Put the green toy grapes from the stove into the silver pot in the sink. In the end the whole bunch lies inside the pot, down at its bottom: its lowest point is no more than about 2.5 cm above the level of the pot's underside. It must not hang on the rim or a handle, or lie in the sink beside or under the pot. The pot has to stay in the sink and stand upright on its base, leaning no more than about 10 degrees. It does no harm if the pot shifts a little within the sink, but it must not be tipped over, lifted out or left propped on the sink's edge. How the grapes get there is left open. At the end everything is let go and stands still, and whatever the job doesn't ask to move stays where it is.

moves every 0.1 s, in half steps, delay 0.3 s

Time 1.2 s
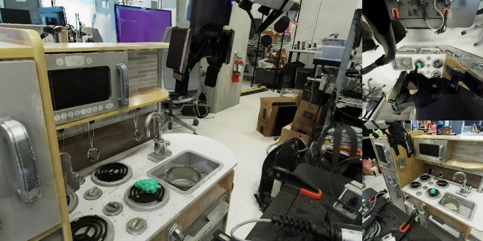C521 R508531357492599508441502419088e598406297

R440646619499482498500
R439648618500484500500
R436652614502484499500
R434654609502486499500
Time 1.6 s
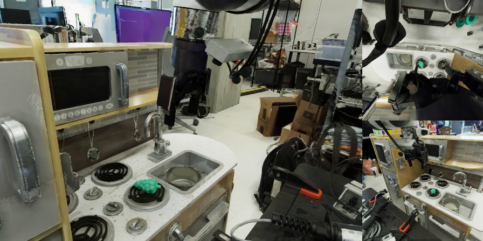C521 R502551373493600506447502415088e581414315

R436646596502486499500
R439634583501486502500
R448606566501490502500
R456582554504492502500
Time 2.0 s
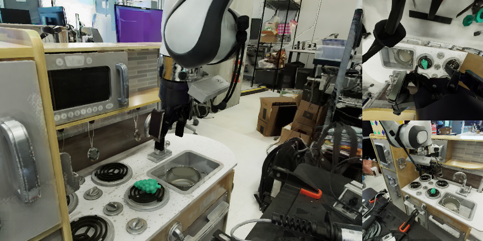C521 R495572387494600505453501412088e568429331

R468548539504494502500
R479522528
R487504521
R491496515
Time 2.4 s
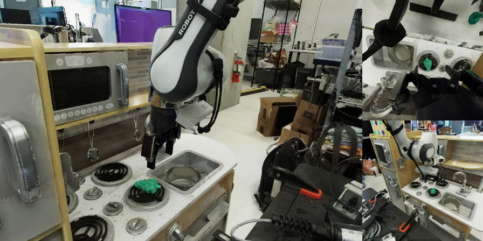C521 R489589394494600504456501410088e560444340

R495494512
R498496510
R501498507
R502500506
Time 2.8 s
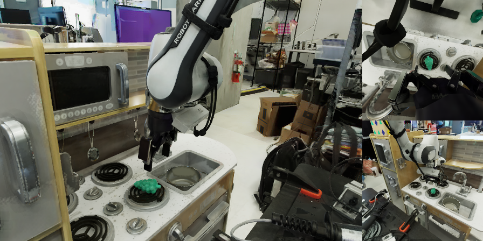C521 R487591396493600505457501410088e559447342

R503502503
hold
hold
hold
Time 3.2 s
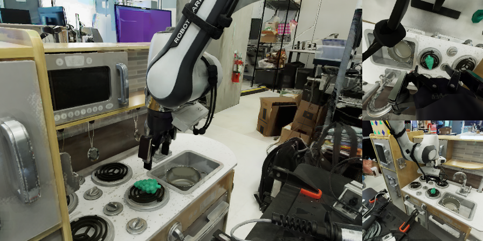C521 R487590397493600506458502409088e559447342

hold
R491522502500496500500
R483544504500492500500
R475576507500486500500
R468600508502484499500
R468602508500484500500
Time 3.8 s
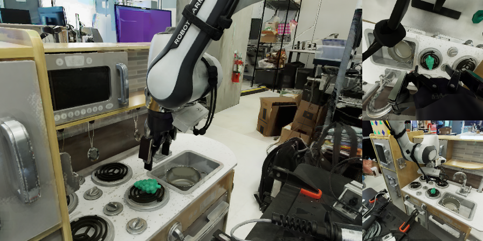C521 R487591397493600506459502409088e559449342

R469594507500484500500
R475570507501488502500
R478546508501494502500
R482526507
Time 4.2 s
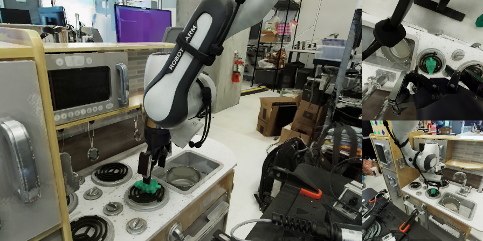C521 R485604398494600505466503406088e556458345

R485512504
R488504502501500502460
R492500499501500502460
R493498498500500500460
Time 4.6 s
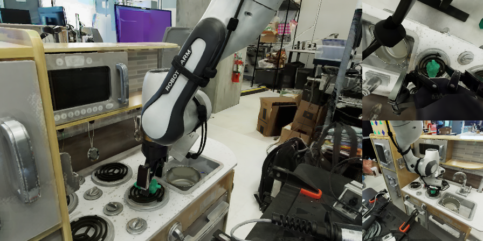C521 R484612399494600505470503405088e554466346

R495498497500500500460
R495498497500500500460
R497500497500500500460
R497500497500500500460
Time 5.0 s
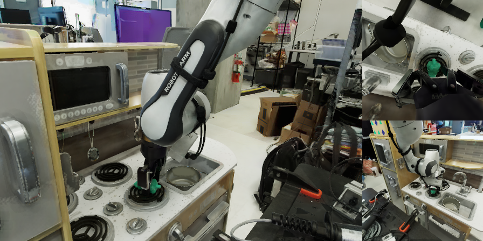C521 R483612399494600505470503405060e553467346

R500500497500500500460
R502500499500500500460
R502500499500500500460
hold
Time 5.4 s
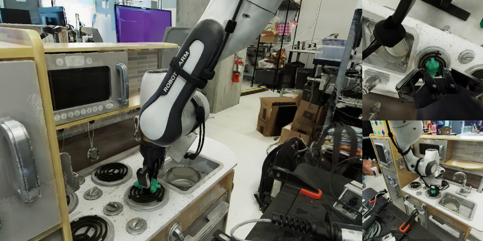C521 R482612399493600505470503405041e553467346

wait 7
R506488501
R508474501
R527456514
R544436529498500501490
R565434548
R581438561
R587456566494500502490
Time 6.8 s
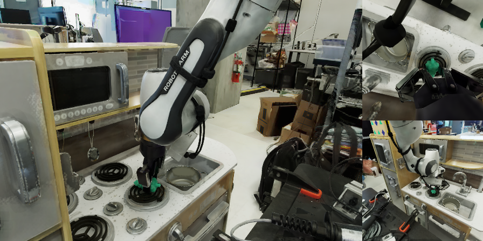C521 R483611400493600506470504405041e554466347

R586472564493500501490
R581488561491498502490
R575496560491498502490
R565508560491498502490
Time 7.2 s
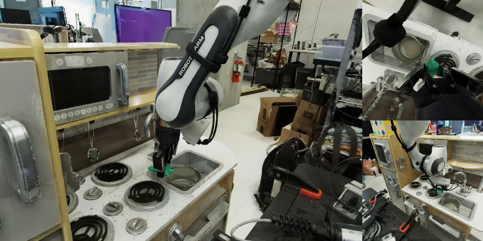C521 R493605412493599507469505405041e560461351

R558520564493498504490
R540528555493498504490
R525532547493498504490
R507522528494500502490
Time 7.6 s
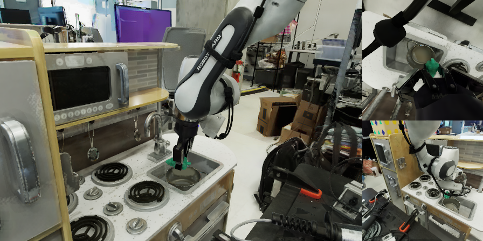C521 R506605422492600506470503405041e568462356

R494512515495500504490
R487502506
R487496503
R490494503
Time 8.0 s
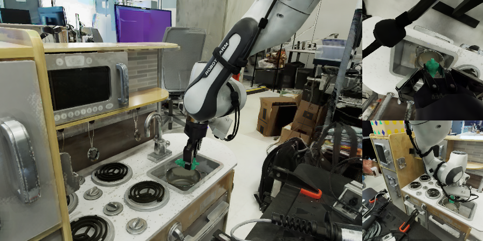C521 R512609429492600505470502405041e571466360

R493496504
R495498504
hold
hold
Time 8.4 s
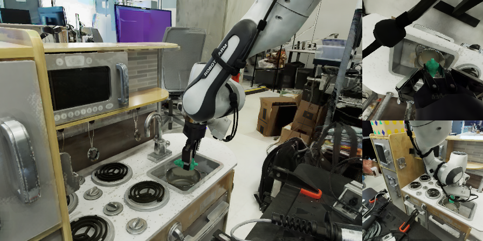C521 R511609429491600505470502405041e571467360

hold
hold
hold
hold
